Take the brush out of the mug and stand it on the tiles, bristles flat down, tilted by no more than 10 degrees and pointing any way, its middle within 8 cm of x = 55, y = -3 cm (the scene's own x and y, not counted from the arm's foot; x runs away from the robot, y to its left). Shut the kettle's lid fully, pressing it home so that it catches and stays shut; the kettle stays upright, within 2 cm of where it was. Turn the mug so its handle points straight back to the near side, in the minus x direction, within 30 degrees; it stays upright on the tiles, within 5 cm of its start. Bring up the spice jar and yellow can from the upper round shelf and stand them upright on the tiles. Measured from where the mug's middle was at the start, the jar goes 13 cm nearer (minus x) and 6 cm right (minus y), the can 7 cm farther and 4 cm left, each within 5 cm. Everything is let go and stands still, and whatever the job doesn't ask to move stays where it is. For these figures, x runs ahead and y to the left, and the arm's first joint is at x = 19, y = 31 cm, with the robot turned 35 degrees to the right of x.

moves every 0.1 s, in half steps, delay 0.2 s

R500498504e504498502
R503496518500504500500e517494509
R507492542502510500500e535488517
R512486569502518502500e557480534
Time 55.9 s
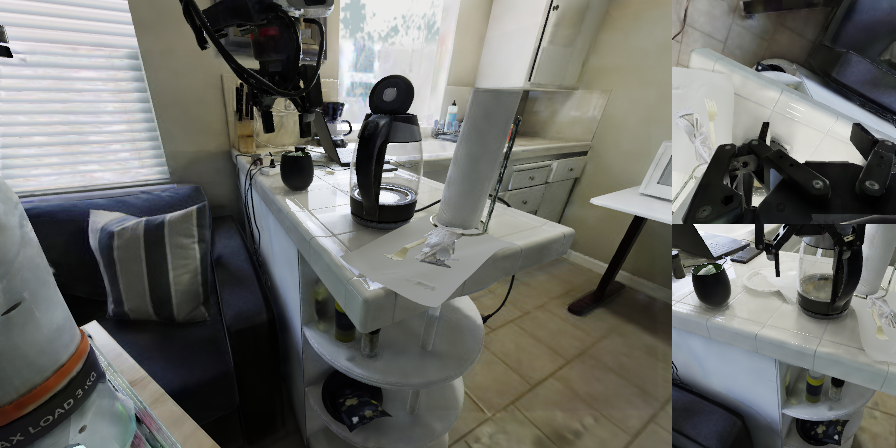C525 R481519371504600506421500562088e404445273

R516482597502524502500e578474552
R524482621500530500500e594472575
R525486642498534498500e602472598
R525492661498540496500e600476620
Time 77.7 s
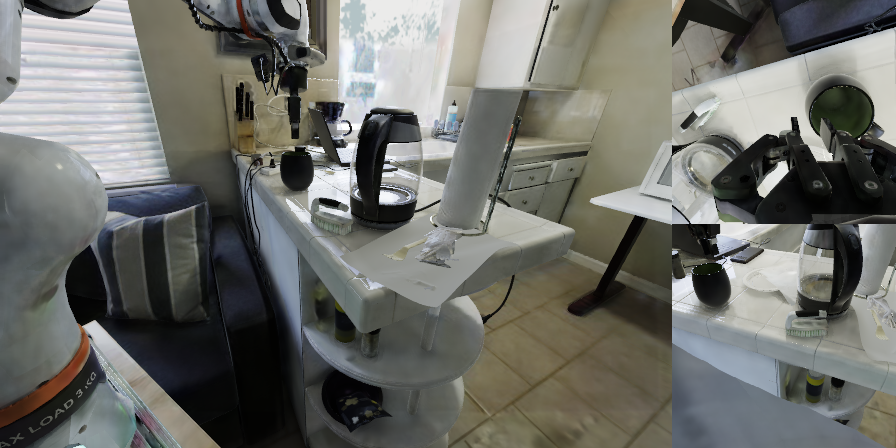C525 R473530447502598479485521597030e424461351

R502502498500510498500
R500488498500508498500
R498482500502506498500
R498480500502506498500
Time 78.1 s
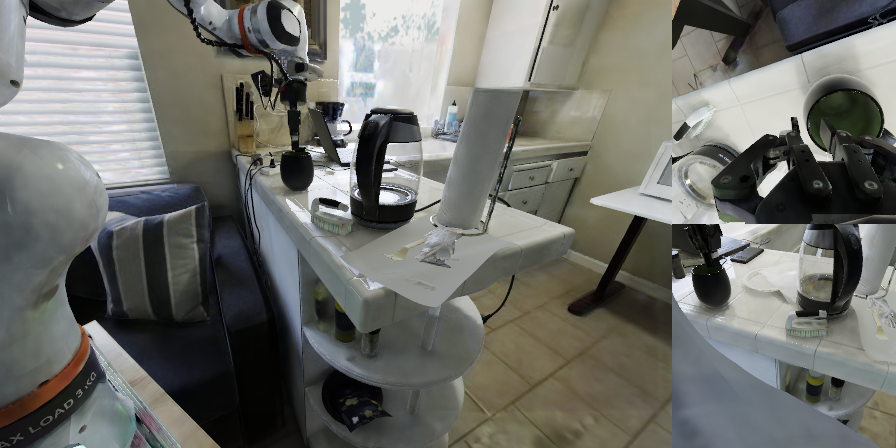C525 R473535447502598479487521597030e423462353

R498480500502506498500
R498482500
R498486498
R498490498
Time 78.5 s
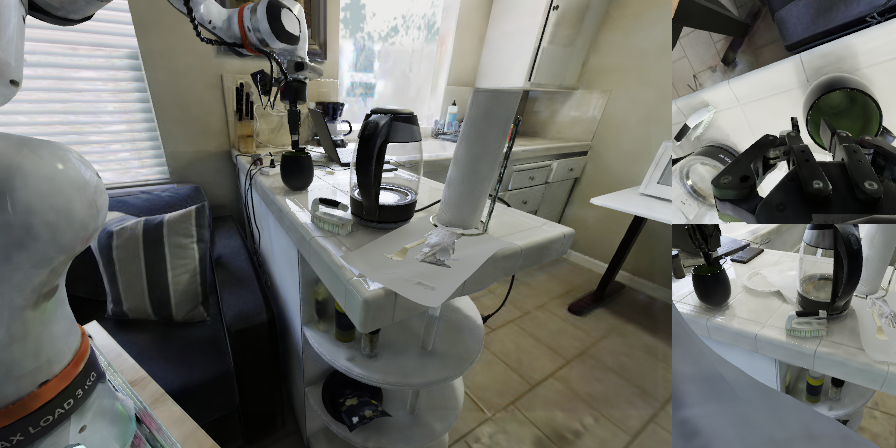C525 R473534447502598480489520597030e423462352

R498496498
hold
hold
hold
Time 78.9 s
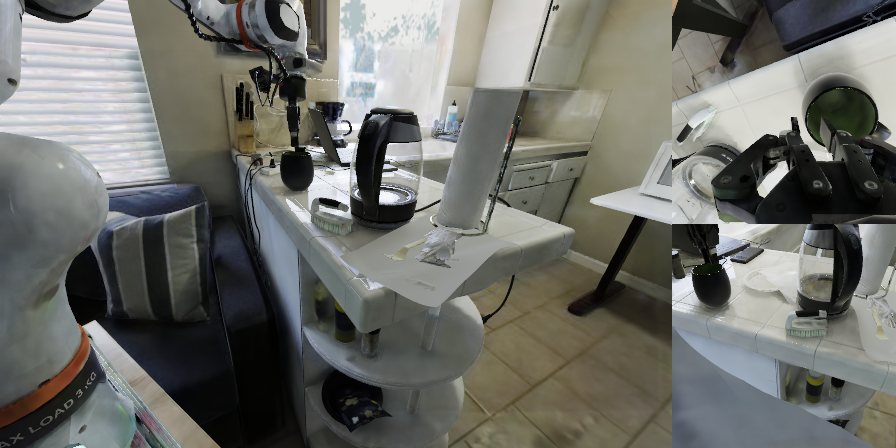C525 R473532448503598480490520598030e423462352

hold
hold
hold
hold
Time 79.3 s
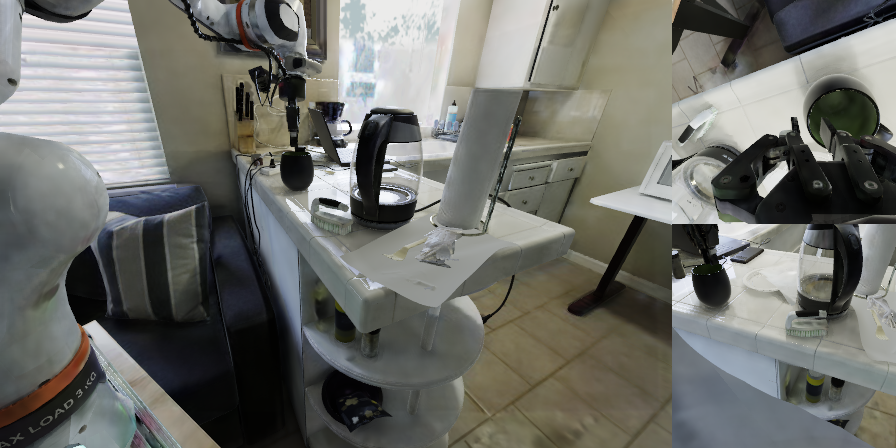C525 R473533447502598480490520597030e423462352

hold
R504518500
R504536500
R506552496
R506564496
R504564496
R502558494
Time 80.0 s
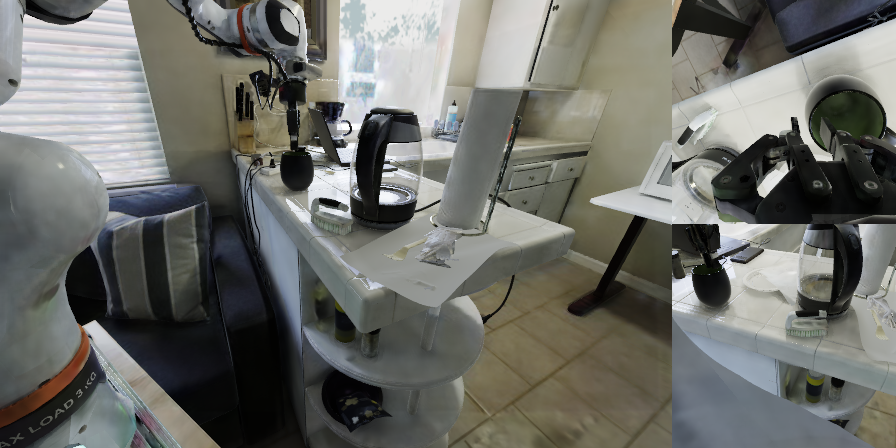C525 R473537446502598478491522597030e423462352

R500542496
R500530496
R500518500
R498510500
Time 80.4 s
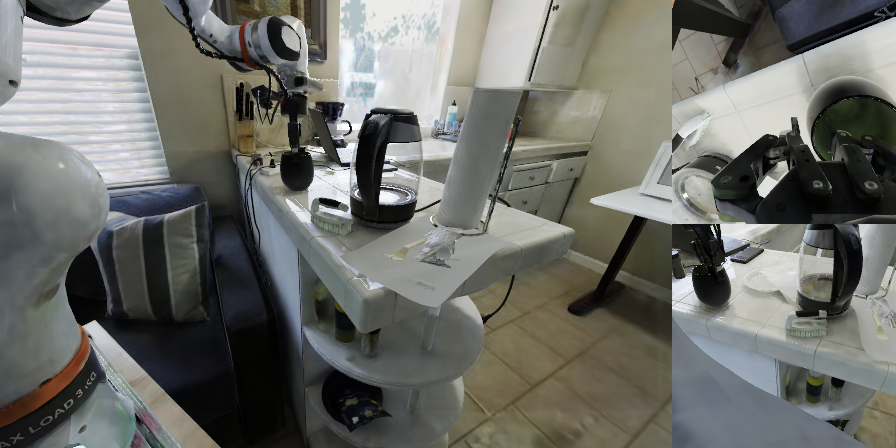C525 R474544445502597478491523597030e422462353

R498506502504498502470
R498504502504498502470
R498504502504498502473
R498504502504498502483
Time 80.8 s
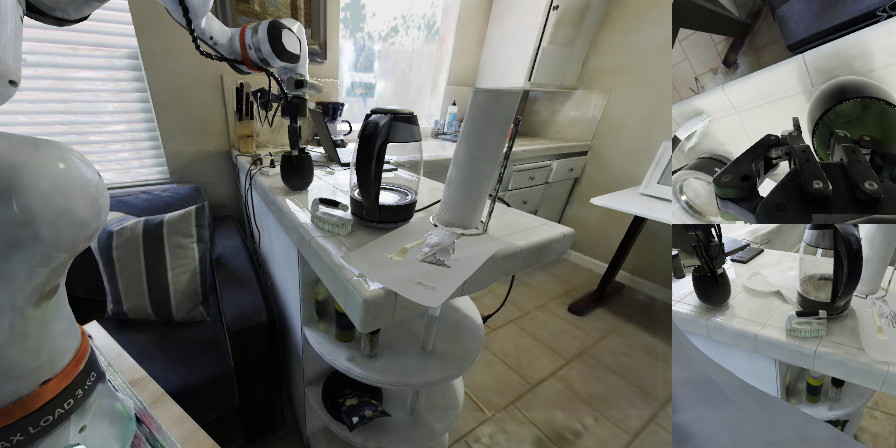C525 R474544445502597478491523597017e422462353

R498504500502498502493
R496506496500498502494
R500494496500486502494
R504482498500474502494
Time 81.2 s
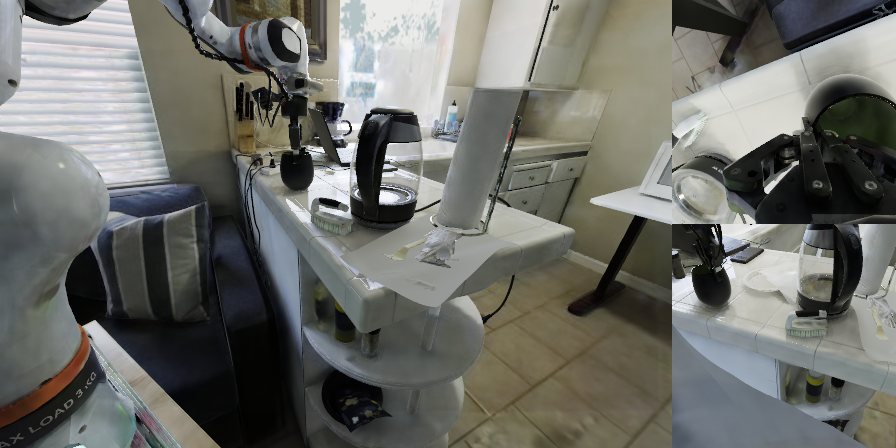C525 R474544446503598479491521597006e422462352

R514482503498446502494
R525480508500422500494
R535480517500400500494
R540482523502388500494
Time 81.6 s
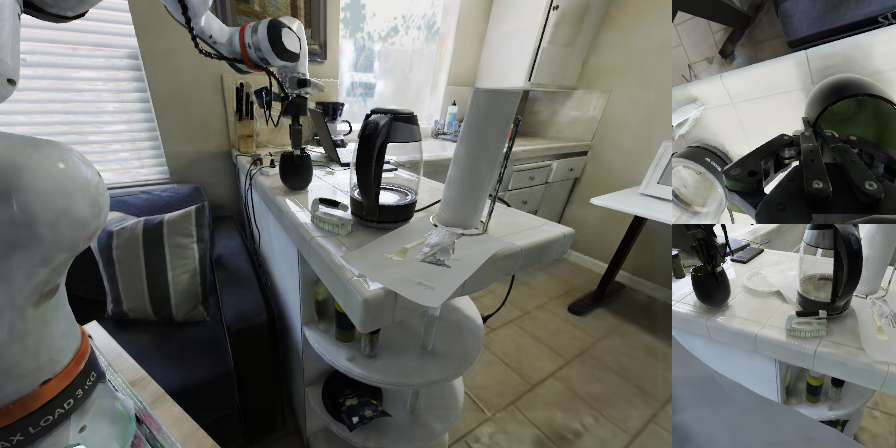C525 R475544446506598479471521593006e422461352

R540482529502382500494
R539482531502380500494
R531480536500378500494
R525480538500378500494
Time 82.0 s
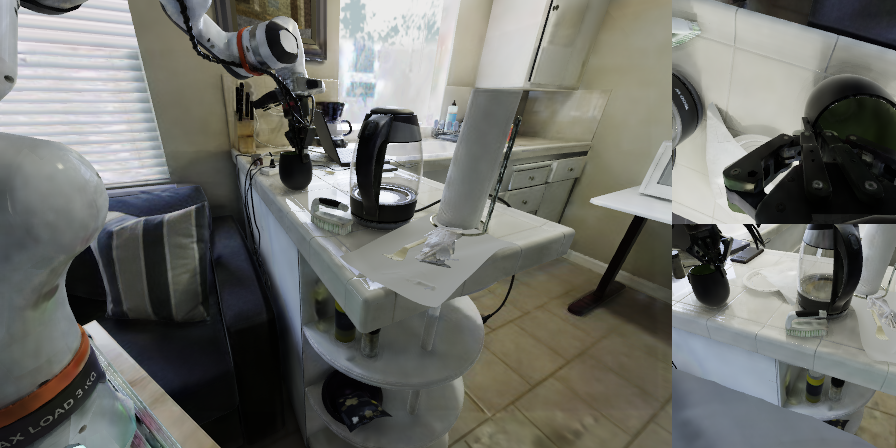C525 R481544451516598486425521563006e423460350

R519480541500376500494
R515480541500376498494
R507480542502378498494
R503480540502378498494
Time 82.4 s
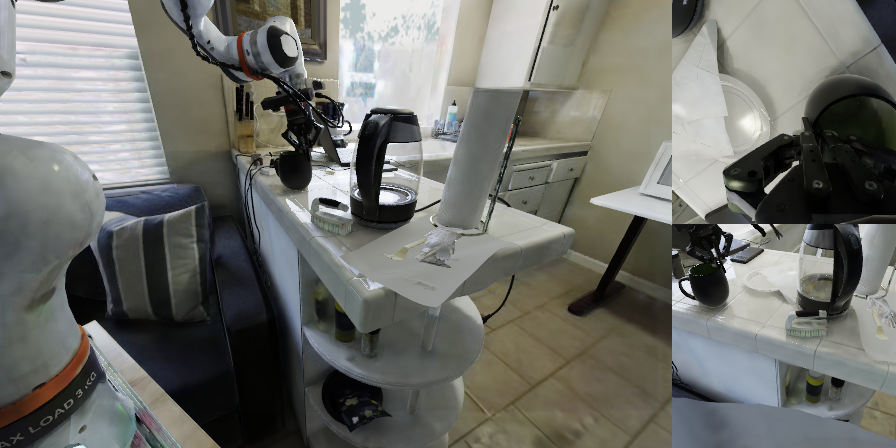C525 R483544457520598498402520508006e425458348

R495480539502380498494
R491480535502380498494
R485480533502384500494
R480480530502384500494
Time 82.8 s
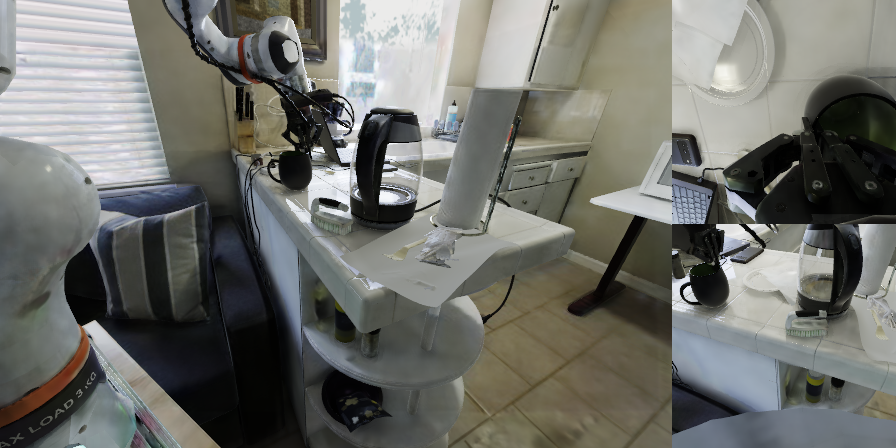C525 R481544463518598510416520450006e428457346

R476480526502386502494
R474480522502386502494
R473480518504388502494
R473478514504388502494
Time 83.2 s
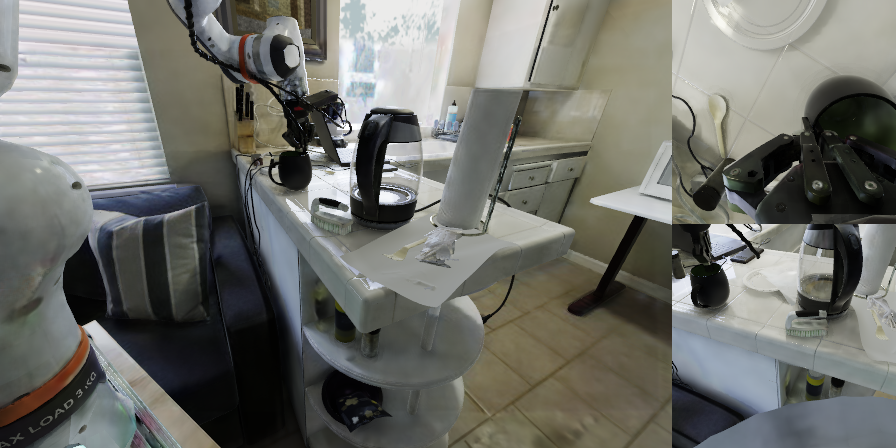C525 R476544467509598517457519412006e431456344

R475478508504398502494
R478478502502406502494
R486482499502428502494
R494484500502446502494
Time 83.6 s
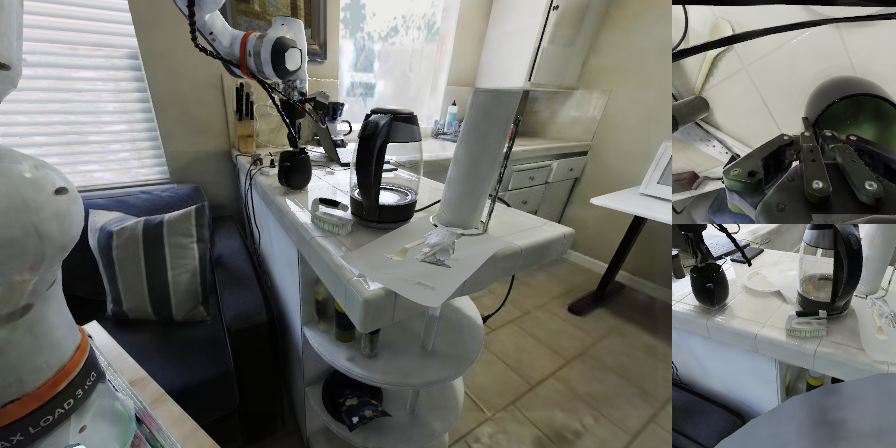C525 R471544468499598520508520402006e433456344

R502492504502466502494
R506498504500480502494
R510498505500490502494
R512498505
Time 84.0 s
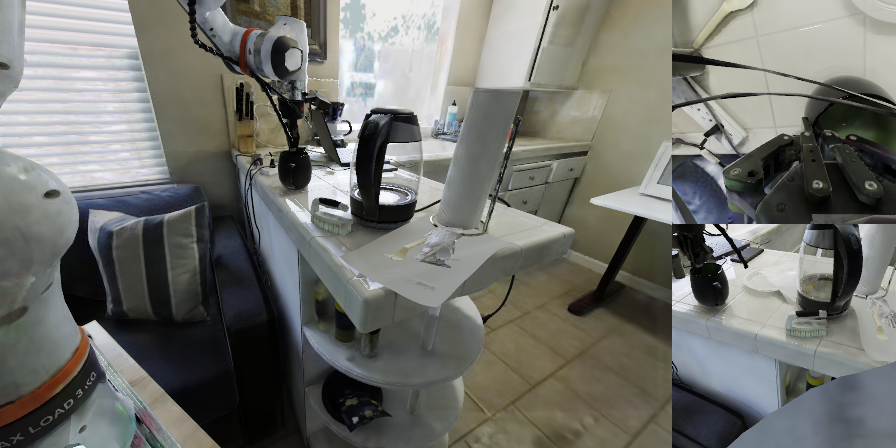C525 R468544468495598520529520407006e434456343

R514498505
R514498505
R514498505
R514498505
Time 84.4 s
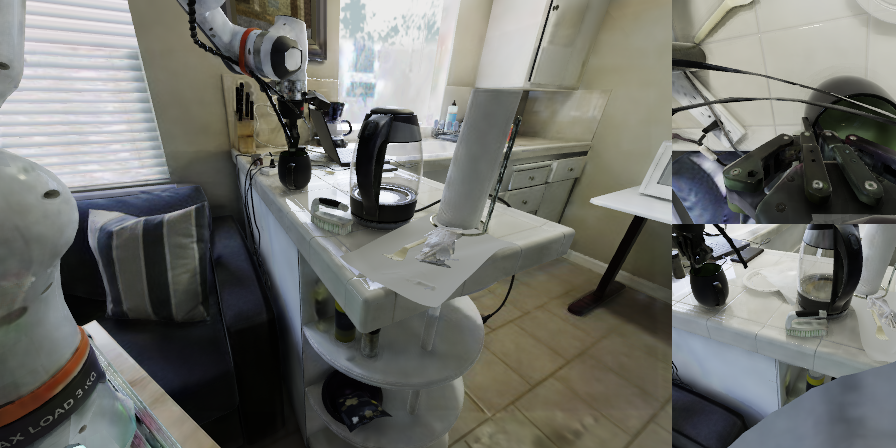C525 R468544468495598519531520407006e434456343

R514500505
R509500507
R503500508
R501500508
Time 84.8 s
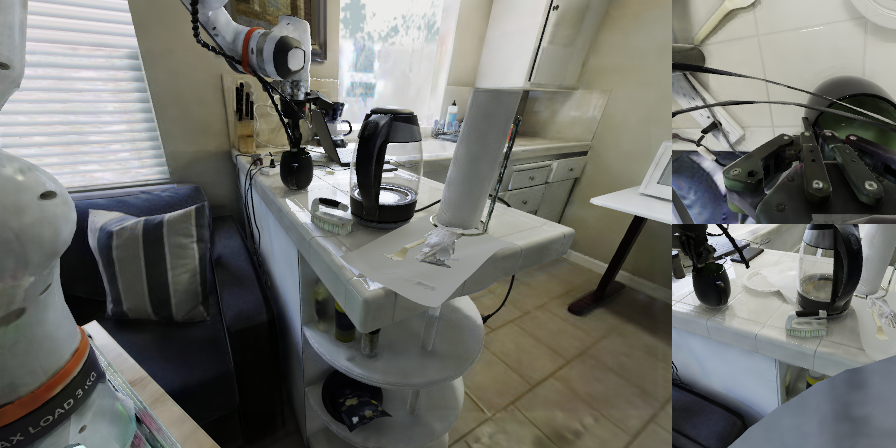C525 R470544467494598520531521407006e435456343

R501500508
R501498508
R501498508
R500498506
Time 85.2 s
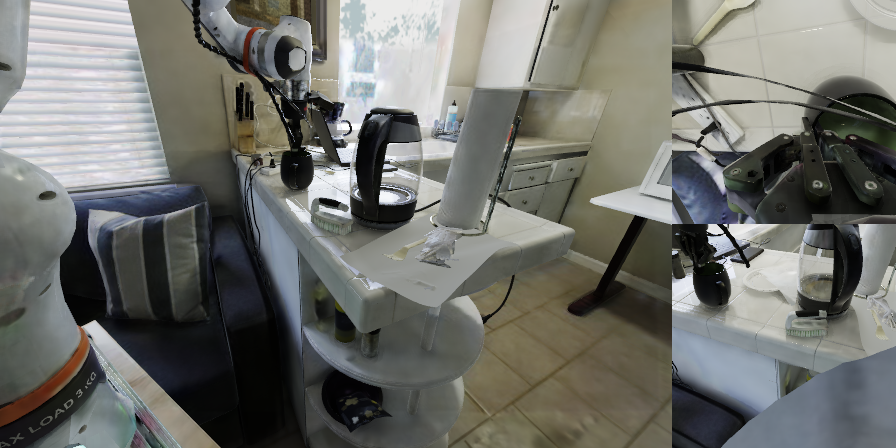C525 R470544467493598519532520407006e435456343

hold
hold
hold
hold
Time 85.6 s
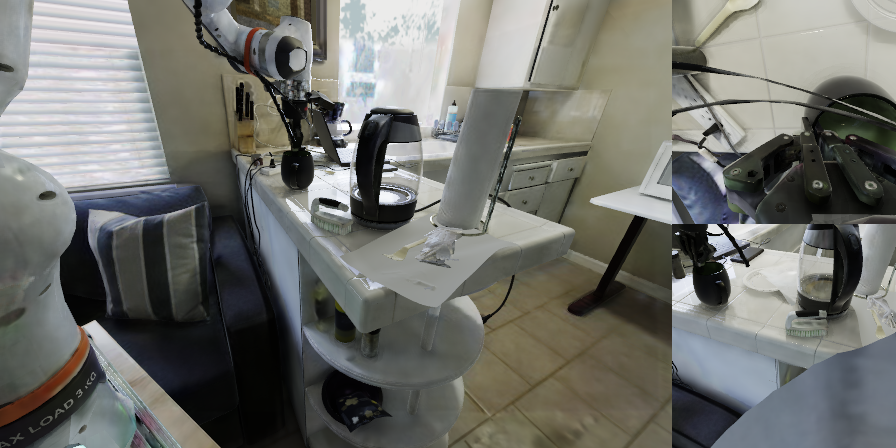C525 R470544468493598519532520407006e435457344

R498498500500500500524
R498498500500500500524
R498498500500500500523
R500500498500500500513
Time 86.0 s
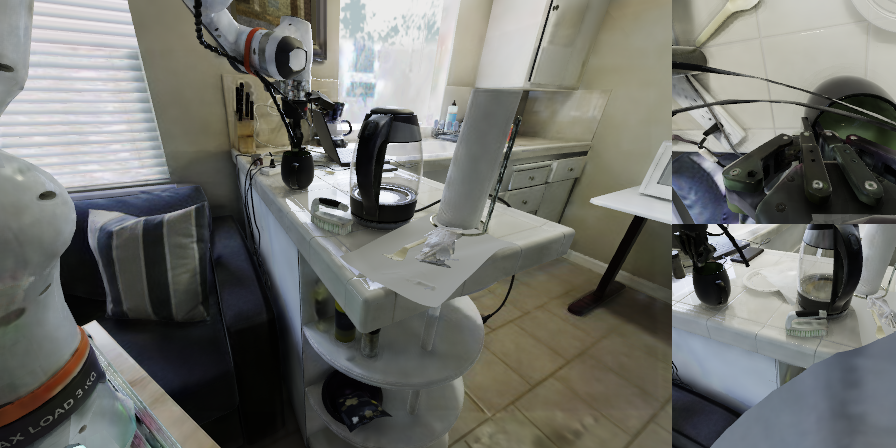C525 R470544468493598519532520407017e435457344

R501476490
R503452484
R494438448499506486540
R485430411500512474540
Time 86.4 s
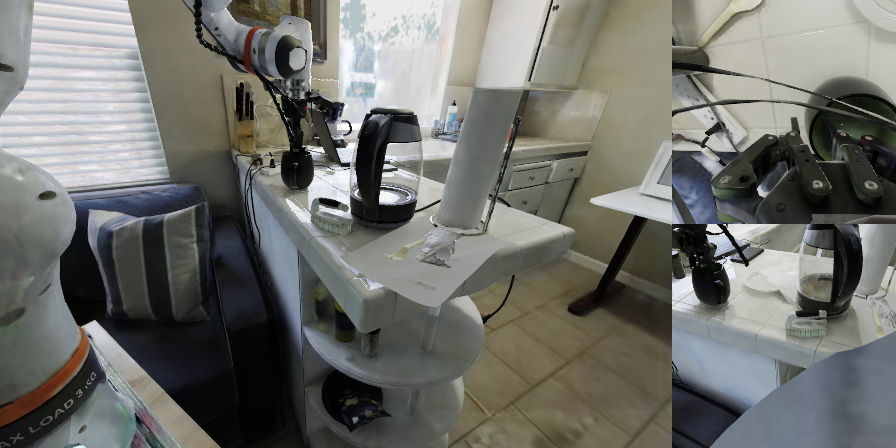C525 R470542469493598520532521407030e435456342

R469452362497524456540
R452474325497530442533
R441498306497534436524
R434512297497534436514
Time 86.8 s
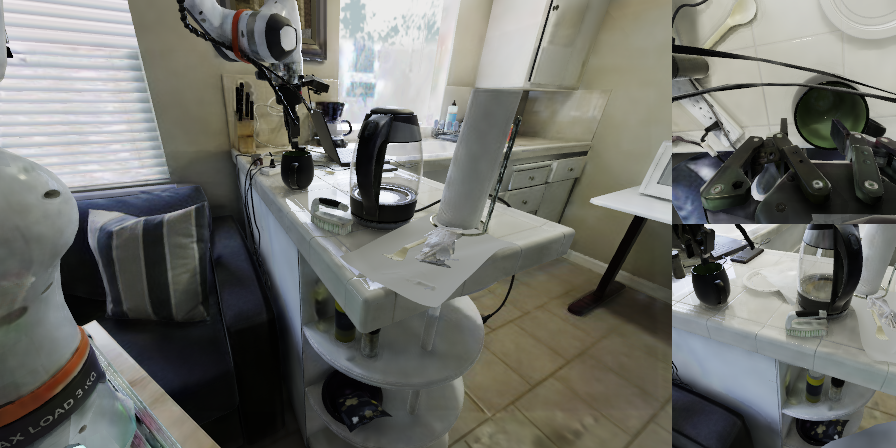C525 R470534461507598518529516405057e431451335

R444528294499532436505
R456542295501530436500
R472568304501524438500
R487586312503516440500
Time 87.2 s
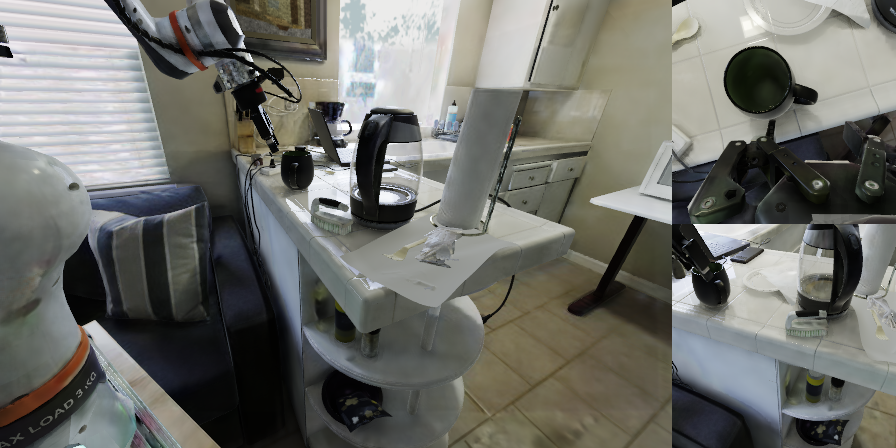C525 R461536433546588508514502401076e423442315

R505608335506506445500
R518624352506498449500
R528634371509490457500
R531642385509484461500
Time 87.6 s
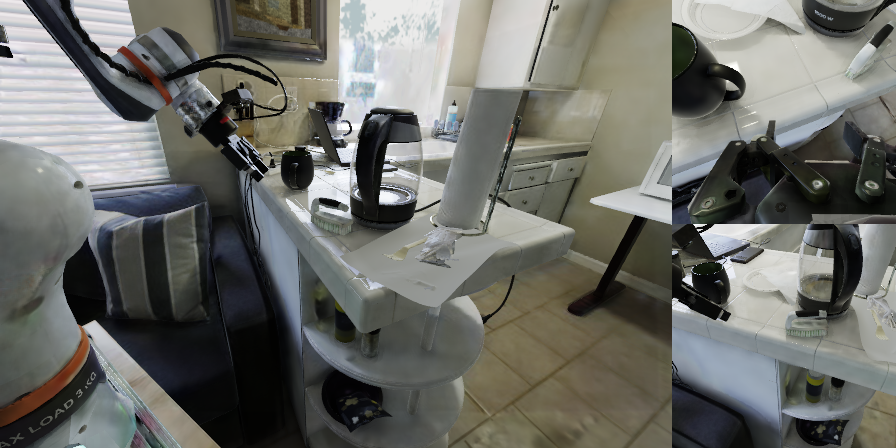C525 R461551410570571504508498400076e420441308

R530650397509482465500
R528658403510480469500
R531662407510480471500
R539660411510480471500
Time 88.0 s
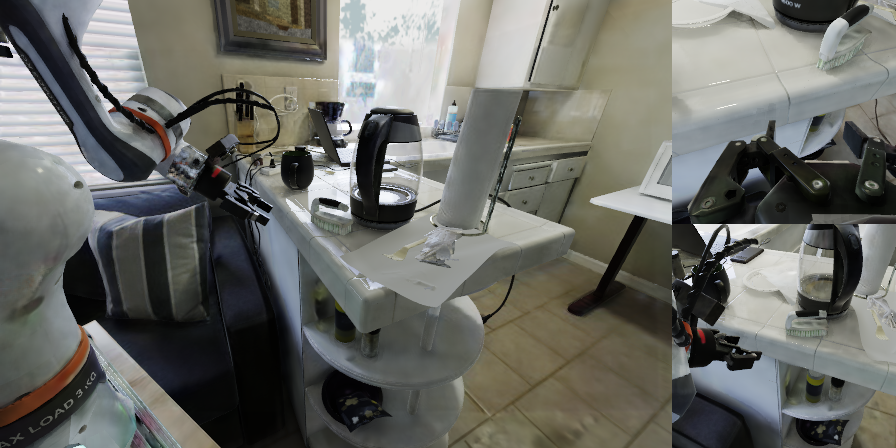C525 R467572394583555511514498401076e420443316

R553656416510480475500
R568656422508480477500
R583640433507480485500
R594624442505482492500
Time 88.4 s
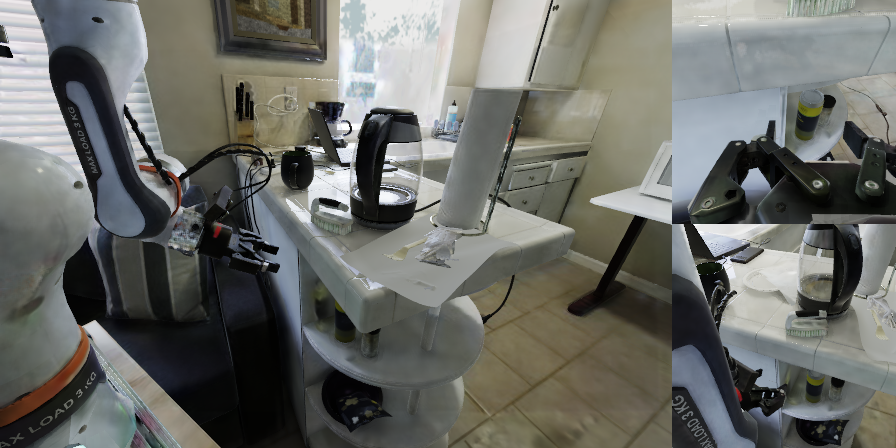C525 R475593382589540521523498403076e423451336

R581596459504486498500
R566570471504490500500
R535542485504492502500
R511522493504494504500
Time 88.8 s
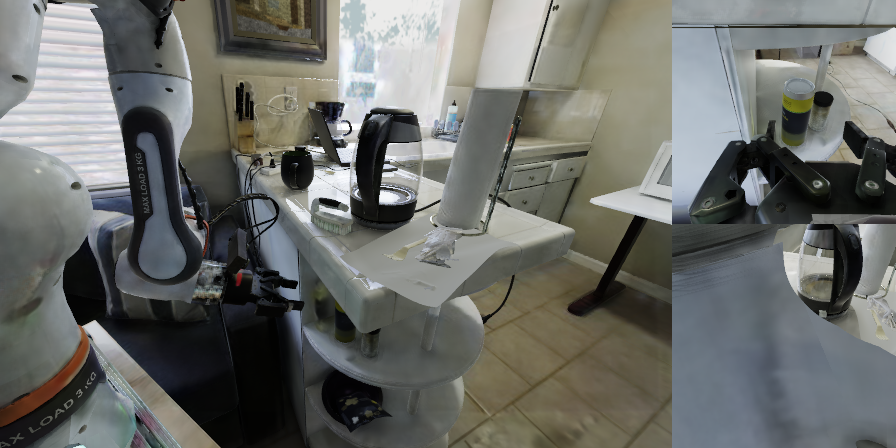C525 R488608375590535527530498405076e427463353

R498510496504496506500
R494504496504496506500
R494502494504496506500
R493502492502496506500
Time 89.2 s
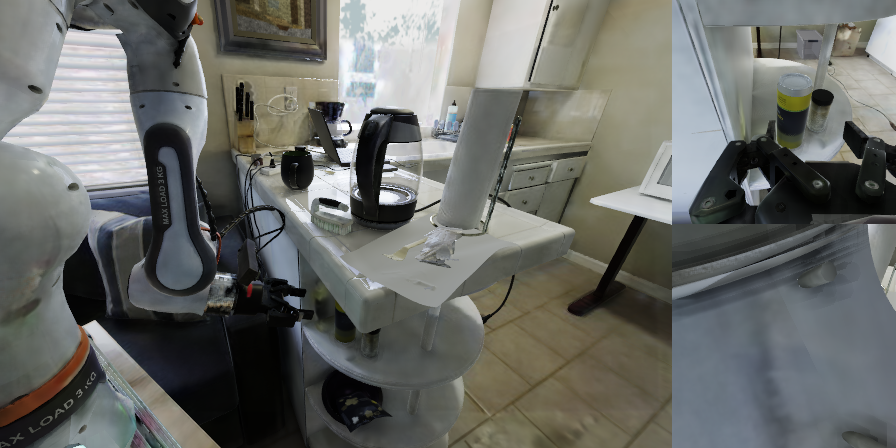C525 R491610375590534528530498405076e429468357

R495502488
R495500486
R495500490
R496498496
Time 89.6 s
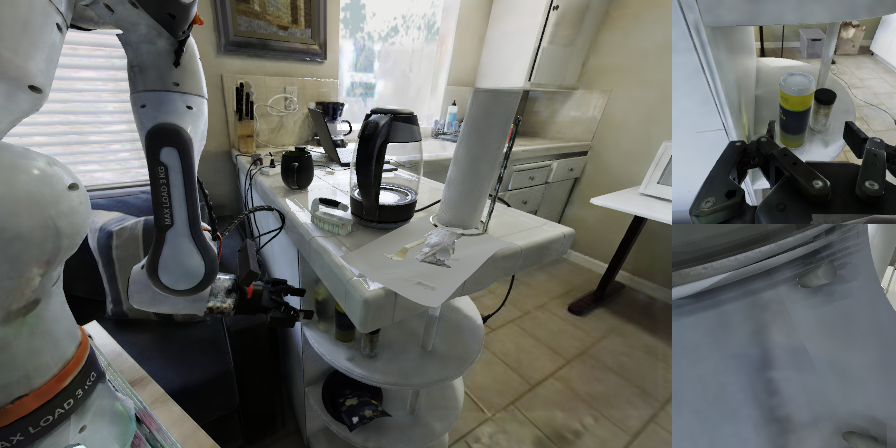C525 R490611374589535530532500405076e430468357

R496496500
R496494504
R496494504
R498494502
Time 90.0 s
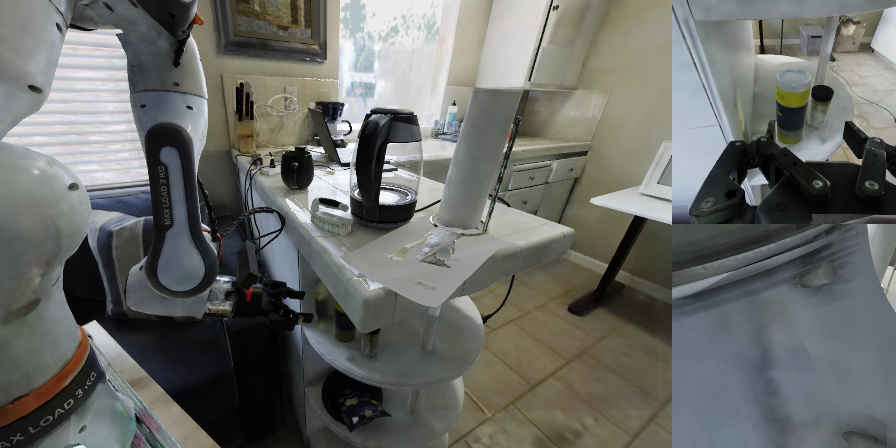C525 R490611373588536530532500405076e430467357

R500496500
hold
hold
hold
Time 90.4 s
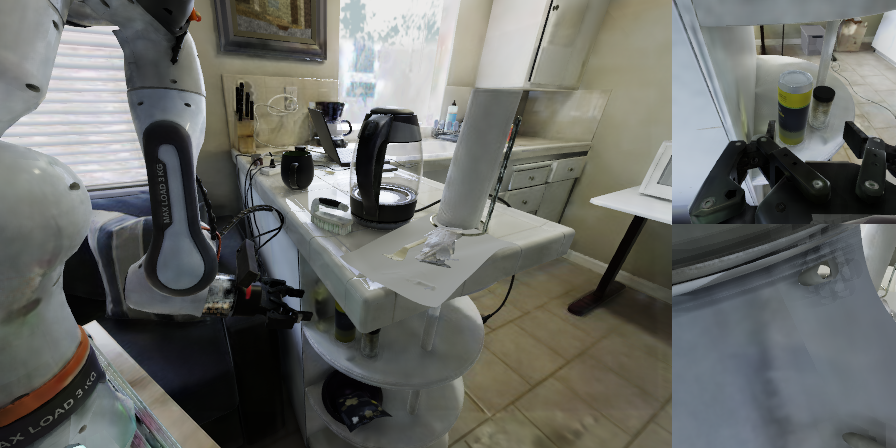C525 R490611374588536530532500405076e429467356

hold
R519506509502496494500
R537512517503490490500
R558520527505486484500
R573530534508482479500
R577540538508482479500
R577546538509484481500
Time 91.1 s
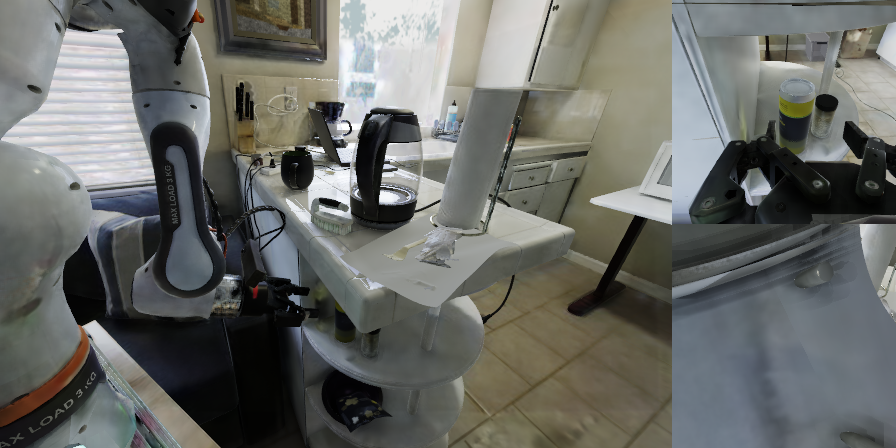C525 R496609376588531535537499407076e430470358

R567542535507486485500
R559536533507490489500
R553530530506492494500
R549524530506496496500
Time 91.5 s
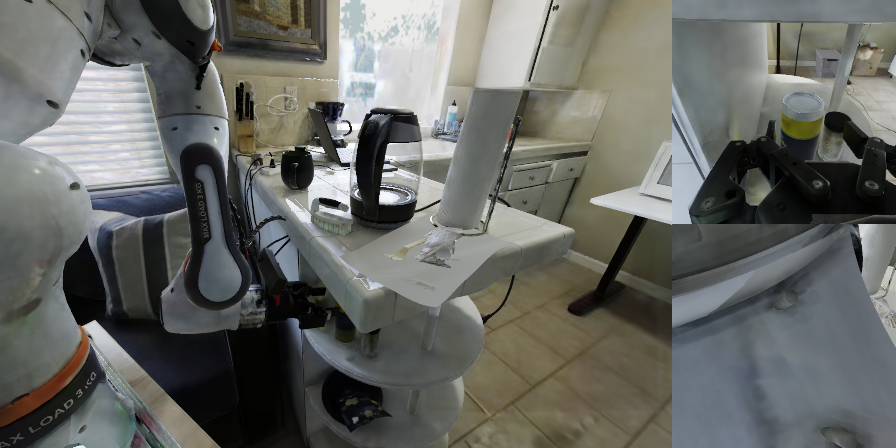C525 R506613380588524542543499410076e433477364

R546520526
R544520523
R531522514
R523524506
